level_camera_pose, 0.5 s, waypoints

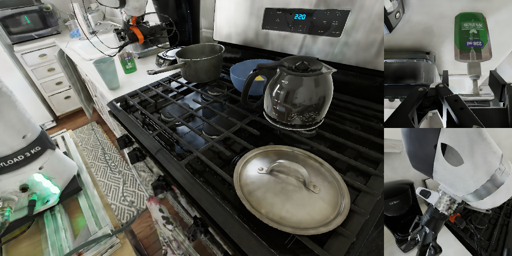R -308 207 946, -42 66 62, -83 0 -56, 55. Camera 367, -8 62 78, 99 13 0
R423552487458566562417500444055

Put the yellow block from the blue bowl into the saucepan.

R468550455478586546411502455055
